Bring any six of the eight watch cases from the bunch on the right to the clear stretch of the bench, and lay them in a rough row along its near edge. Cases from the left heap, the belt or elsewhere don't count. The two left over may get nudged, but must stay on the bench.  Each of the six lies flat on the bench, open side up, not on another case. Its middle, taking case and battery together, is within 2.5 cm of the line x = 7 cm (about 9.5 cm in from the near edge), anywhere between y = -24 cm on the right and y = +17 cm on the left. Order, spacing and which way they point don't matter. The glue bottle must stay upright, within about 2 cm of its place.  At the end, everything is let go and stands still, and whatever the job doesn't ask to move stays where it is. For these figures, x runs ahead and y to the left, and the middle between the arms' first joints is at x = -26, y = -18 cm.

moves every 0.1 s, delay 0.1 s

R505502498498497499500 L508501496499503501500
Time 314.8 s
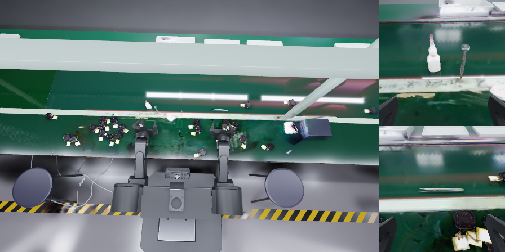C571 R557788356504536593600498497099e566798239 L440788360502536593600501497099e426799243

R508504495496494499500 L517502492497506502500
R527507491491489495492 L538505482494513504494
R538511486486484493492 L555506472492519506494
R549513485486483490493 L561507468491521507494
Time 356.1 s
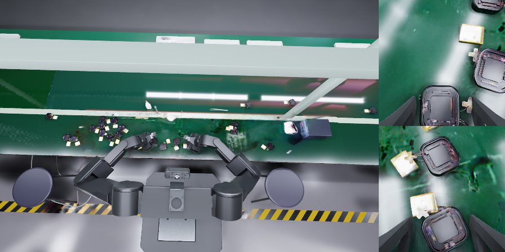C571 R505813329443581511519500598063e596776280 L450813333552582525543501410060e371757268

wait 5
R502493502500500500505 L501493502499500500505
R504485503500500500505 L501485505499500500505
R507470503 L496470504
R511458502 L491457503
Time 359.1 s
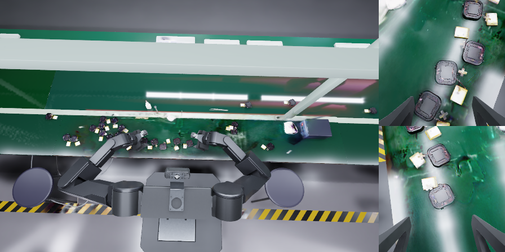C571 R516794328443582512520500598067e607767279 L440794330552582524543500410064e362742263

hold
hold
hold
hold
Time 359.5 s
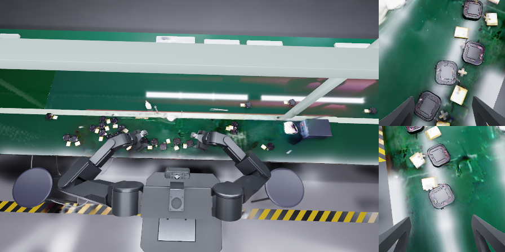C571 R516794328443582512520500598067e607767279 L440794330552582524543500410064e362742263

done
